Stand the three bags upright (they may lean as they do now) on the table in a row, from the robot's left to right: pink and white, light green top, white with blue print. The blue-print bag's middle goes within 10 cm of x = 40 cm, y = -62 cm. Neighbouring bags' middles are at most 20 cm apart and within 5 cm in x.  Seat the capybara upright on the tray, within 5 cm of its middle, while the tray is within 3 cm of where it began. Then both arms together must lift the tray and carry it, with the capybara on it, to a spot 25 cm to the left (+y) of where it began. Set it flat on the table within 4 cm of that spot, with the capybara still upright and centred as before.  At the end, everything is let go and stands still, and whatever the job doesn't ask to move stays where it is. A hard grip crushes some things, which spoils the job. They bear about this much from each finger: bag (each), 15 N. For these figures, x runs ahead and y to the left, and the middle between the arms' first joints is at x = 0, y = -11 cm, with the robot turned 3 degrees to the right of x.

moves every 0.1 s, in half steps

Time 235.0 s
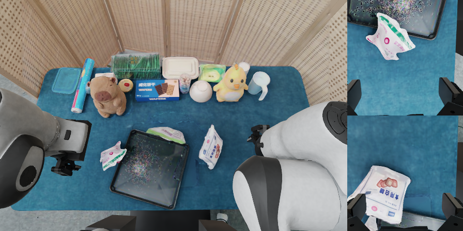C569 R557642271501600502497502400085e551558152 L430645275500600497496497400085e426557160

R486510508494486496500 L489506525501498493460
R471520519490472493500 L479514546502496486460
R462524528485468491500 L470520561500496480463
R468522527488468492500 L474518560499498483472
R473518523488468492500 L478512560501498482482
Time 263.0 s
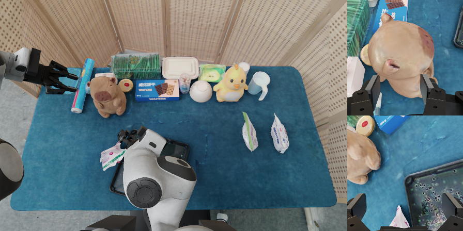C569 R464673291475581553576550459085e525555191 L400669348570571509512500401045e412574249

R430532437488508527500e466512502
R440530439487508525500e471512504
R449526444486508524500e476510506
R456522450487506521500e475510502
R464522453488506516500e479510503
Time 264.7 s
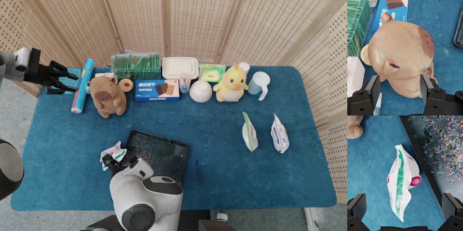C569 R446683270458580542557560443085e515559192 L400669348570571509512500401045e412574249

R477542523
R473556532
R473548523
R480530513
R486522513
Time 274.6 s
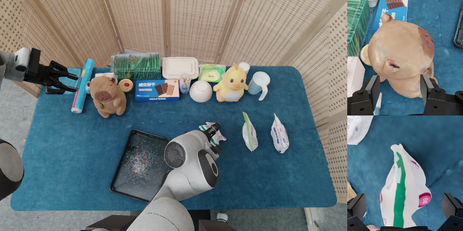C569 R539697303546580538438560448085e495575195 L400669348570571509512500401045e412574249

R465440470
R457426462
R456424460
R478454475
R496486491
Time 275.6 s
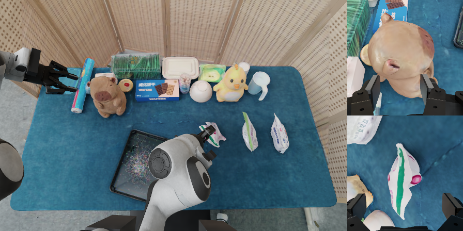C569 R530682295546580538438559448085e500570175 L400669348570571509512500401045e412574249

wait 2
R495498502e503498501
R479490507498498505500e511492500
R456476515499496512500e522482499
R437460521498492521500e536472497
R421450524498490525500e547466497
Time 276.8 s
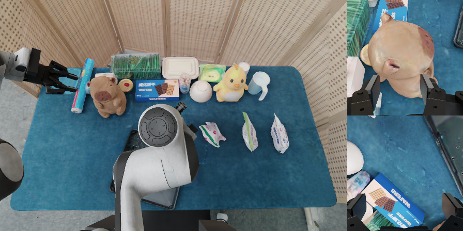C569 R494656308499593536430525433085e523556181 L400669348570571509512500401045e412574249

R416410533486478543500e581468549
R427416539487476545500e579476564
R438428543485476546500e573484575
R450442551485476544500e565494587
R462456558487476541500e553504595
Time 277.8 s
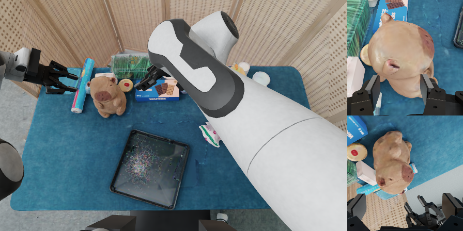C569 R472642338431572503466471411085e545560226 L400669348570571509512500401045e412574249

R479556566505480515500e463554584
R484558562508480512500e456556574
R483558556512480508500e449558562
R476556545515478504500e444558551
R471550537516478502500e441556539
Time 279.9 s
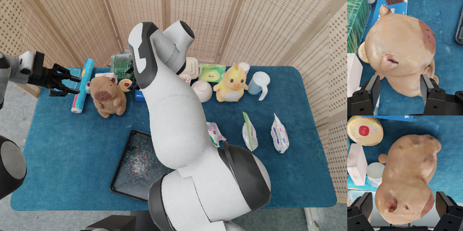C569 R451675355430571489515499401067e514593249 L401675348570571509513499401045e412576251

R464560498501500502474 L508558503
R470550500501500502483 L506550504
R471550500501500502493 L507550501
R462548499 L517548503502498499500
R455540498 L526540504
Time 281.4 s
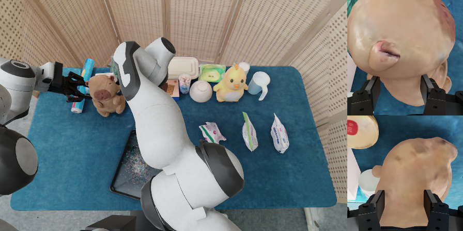C569 R437687354430571490514500401045e509603251 L408687349569571511515501401045e413578254

R485446491 L518446501
R485446491 L517446499
R485470491 L517470499
R485490491 L517490499
R487502490 L517502499
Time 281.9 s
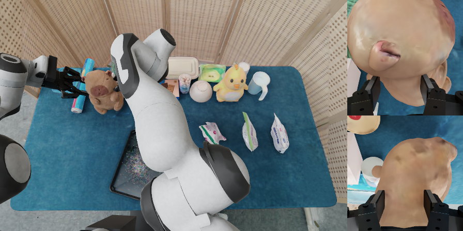C569 R437680354431571490514499401045e510599249 L408679349569571511515500401045e414574250

R486498493 L516498502
R484494494 L514494502
R484494494 L514496502
R484496494 L514496502
R484496494 L514496502
R484496494 L514496502
R484496494 L514496502
R484496494 L514496502
R484496494 L514496502
R484496494 L514496502
R500496471501502502500 L530496480
R516496447 L548496459499506498500
R526494431501504502500 L556496444499506498500
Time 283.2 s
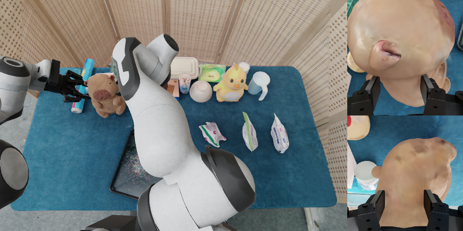C569 R441680348431572491513499401045e510593245 L412679343570571509513500401045e416572247

R524492435501504502500 L553494448499506498500
R520496436502504504500 L550498449
R522496436500504504500 L552498449502506499500
R524496435499504503500 L553498448502506499500
R523494437 L553496448
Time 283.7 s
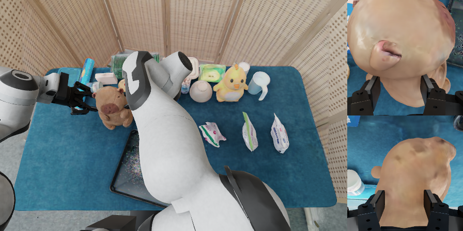C569 R451680333430571493509499400045e513577234 L422679330570571507509500400045e419564238

R521494438501504502500 L551498447499506498500
R522494436 L551496447499506498500
R523494437502504504500 L552496449499506498500
R523494437 L552496449502506499500
R523496437501504502500 L551498447
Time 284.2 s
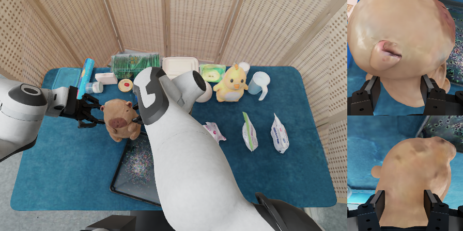C569 R461680318430571496505499400045e520567225 L432680316570571504505500400045e422558228

R523494437 L551496447499504498500
R521494438501504502500 L551496447499506498500
R523494439 L550496449501506497500
R523494439502504504500 L552498449502506499500
R523494439 L551496447
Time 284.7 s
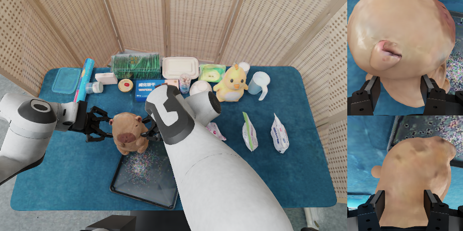C569 R471680303430571499501500400045e530558216 L442680303570571501501500400045e423554218

R523494439501504502500 L551496447499504498500
R522492440 L549496448499506498500
R522494440501502502500 L550496449499506498500
R523494439501502502500 L551496447
R525494438501504502500 L550496445499504498500
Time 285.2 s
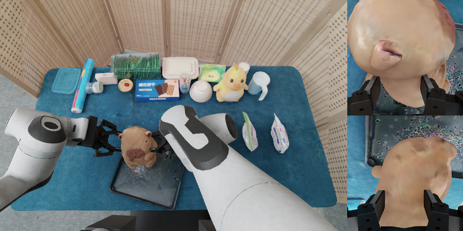C569 R480680288430571502496500400045e543553208 L451680289570571498498500400045e425551207

R523492439 L551496447499506498500
R521496445499502503500 L548500450499506498500
R517502451499502503500 L544504456
R506500469 L532502473502502499500
R497506479 L523510483
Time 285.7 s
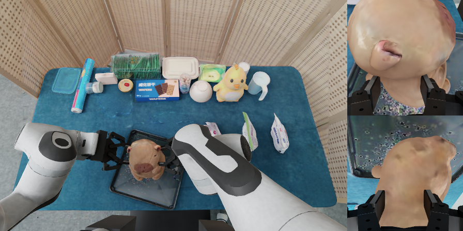C569 R488682277430571504493500400045e553551201 L459681279570571497495500400045e425550200

R495514485 L520518487
R498520481 L523524483
R495514485 L521516488
R491508491 L517510495
R488508492 L515510495
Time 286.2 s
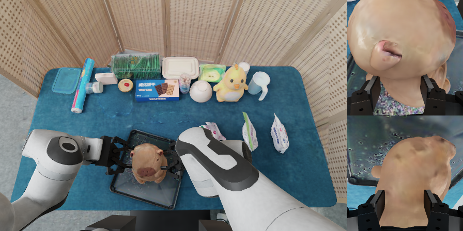C569 R490687274430571504493500400045e552551203 L461686276570571497495501400045e426550202

R489508494 L515512495
R489506494 L514510498
R488506497 L514508498
R488504497 L513506499
R488502497 L513504499
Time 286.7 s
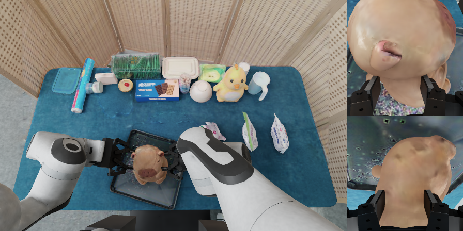C569 R490689274430571504493500400045e549552204 L461689275570571497495501400045e427551205

R487500495 L513502499
R487498495 L513500499
R487498495 L513500499
R487498495 L513500499
R487498495 L513500499
R487498495 L513500499
R488498497 L513500499
R488498497 L513500499
R488498497 L513500499
R487498495 L513500499
R487498495 L513500499
R487498495 L513498499
R487498495 L513498499
R512498492501496502491 L489500500497502499491
R535498491502494499491 L464500503496498500491
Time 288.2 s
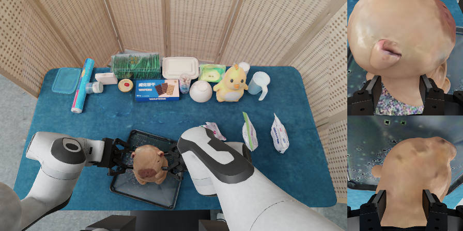C569 R492690273430571504495500400039e549552204 L460689275570571497495500400040e426551204

R546498486507482495494 L453500503490484507493
R540498487510472489500 L459500505487474515500
R530498489510468487500 L473498503488472518500
R530500489510468487500 L473498503488470518500
R533500490512468488500 L470502502486470517500
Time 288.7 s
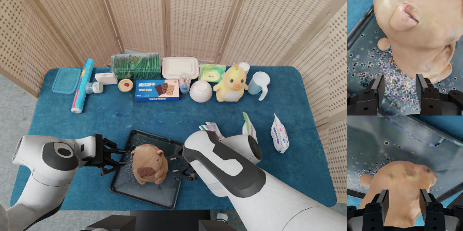C569 R501690270438578493522509403036e555551202 L449690277560580505522490403036e426550199

R533500490512468488500 L470502502486472517500
R532500488511468486500 L471500504486470517500
R530500489511468486500 L470500502486470517500
R528500490511470486500 L472502501486470517500
R528504490511470486500 L473504503486470517500
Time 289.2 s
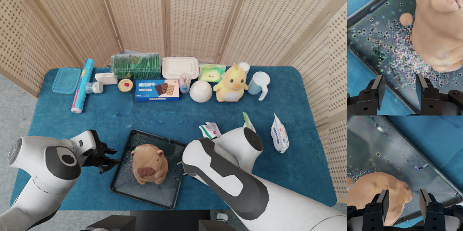C569 R509690267451586486551515415036e558551199 L442690278545589509551483416036e427550195

R519512489511468486500 L484512503486472517500
R509518491511468486500 L492516501486472517500
R501526493511468486500 L498526501486470517500
R498530495511468486500 L501530502486470517500
R498530495511470486500 L501532502486470517500
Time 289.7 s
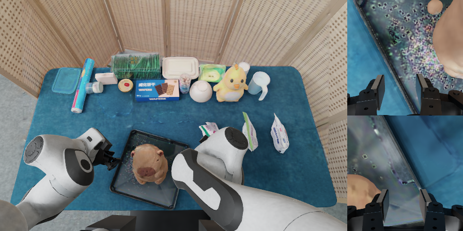C569 R511696265467593482576515436036e554551201 L440696278529595507575482437036e430550199

R497528497511470486500 L502528504487470519500
R498528495511468486500 L502528504487470519500
R498530495513468485500 L502528505486470517500
R498530495514468487500 L502530505486470517500
R496532495512468488500 L501532506486470517500
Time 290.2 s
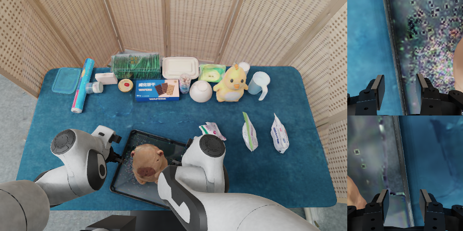C569 R510704263484598485592510463036e545552205 L441704279512599500592489463036e431552209

R497530499507480490500 L503530503490480513500
R498526501504490494500 L501526502496490506500
R496520502504494498500 L501520502499494503500
R496516502504496498500 L500516500497496503500
R496514502504496498500 L501514502
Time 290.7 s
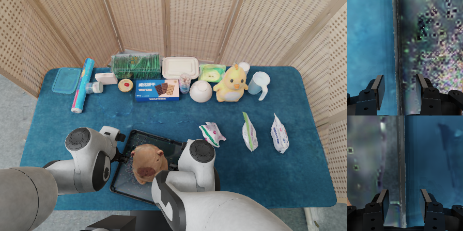C569 R510710262489599488596507472036e538554209 L441710279507600497596493472036e431554218

R496510502 L502510504499498503500
R496510502 L501510502
R498512501 L503512501
R496514502 L503514501
R499508503 L501508502
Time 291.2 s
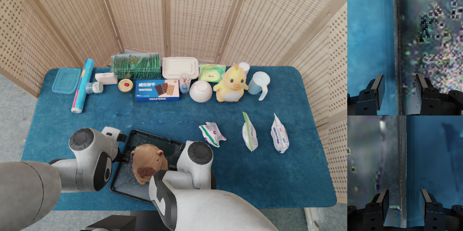C569 R509713262490599488596507472036e534555210 L441713279506600497596493473036e430555221

R497502503
hold
hold
hold
hold
R500498500500498500464 L500500500500500500464
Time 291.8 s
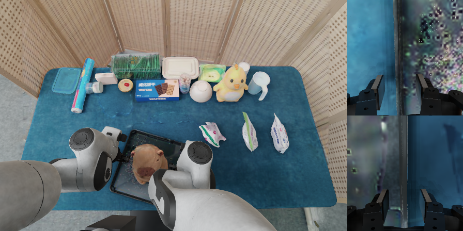C569 R509713263490599488596507473034e533556211 L441712279506600497596493473034e430555222

R500500500500498500464 L500500500500500500464
R500500500500500500468 L500500500500500500467
R500500500500500500478 L500500500500500500477
R500500500500500500487 L500500500500500500486
R498500501500500500493 L504500498500500500492
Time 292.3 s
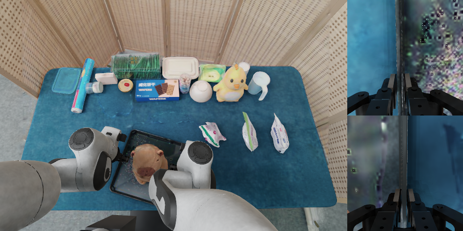C569 R509713262490599488596507473007e534555211 L441712279506600497596494473008e430555221

R498500501500500500493 L504500498500500500492
R498500501500500500493 L504500498500500500492
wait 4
R498496501 L504496498
R498492501 L504492498
R498480501 L504482498
R498470501 L502474499
R498462501 L502468499
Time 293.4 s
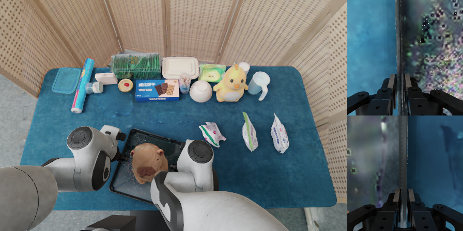C569 R509709263490599488596507473007e538554209 L441709279506600497596494473008e431553217

R497462499 L503466497
R497476499 L503480497
R497490499 L503492497
L504502498
hold
R496498502
R496498502
R496498502
R496498502
R496498502
R496498502
R496498502
R496498502
R496498502
R469498503 L474502501
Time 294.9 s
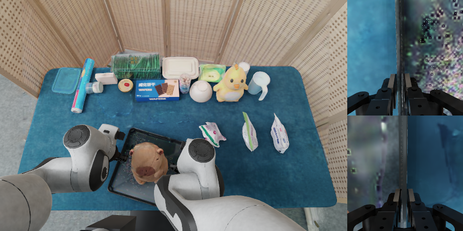C569 R509705262490599488596507473007e542553206 L441705279506600497596494473008e431552212

R442498502 L445502500
R422500502 L428502499
R426502502 L432502500
R435500502 L439500501
R433498501 L436502500
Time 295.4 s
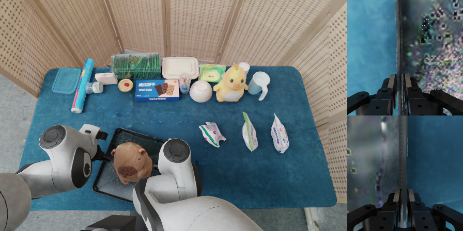C569 R492706262490599488596507474007e534555207 L423705279506600497596494473008e427552212

R430498500 L434502499
R431500502 L435502501
R431500502 L435502502
R431500502 L435502501
R430500500 L436502500
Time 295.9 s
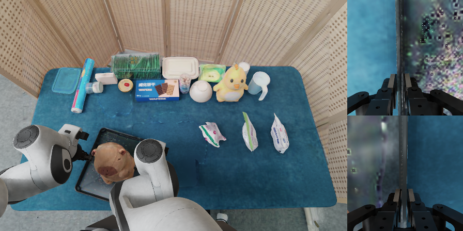C569 R474706262490599488596507473007e525558208 L406706279506600497596494473008e423553214

R433500501 L436502500
R433498501 L436502500
R431498502 L435502501
R433500501 L436504500
R442502502 L445506498
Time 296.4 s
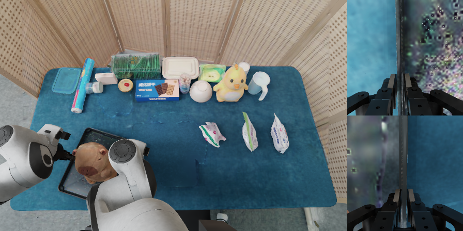C569 R457706262490599488596507473007e517561209 L389706279506600497596494473008e418554217

R461502502 L464504498
R470508502 L476510500
R475512502 L478514499
R474514501 L477518497
R477510503 L479514498
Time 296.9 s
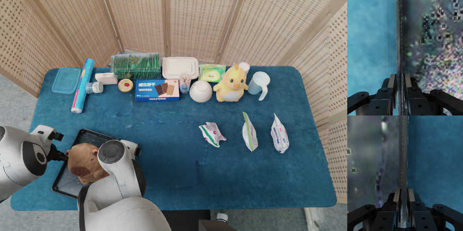C569 R450710262490599488596506473007e511565210 L382709279506600497596494473008e414556221

R486504504 L489506500
R488504503 L491508500
R490508502 L493512499
R490508502 L493512499
R491506504 L496508500
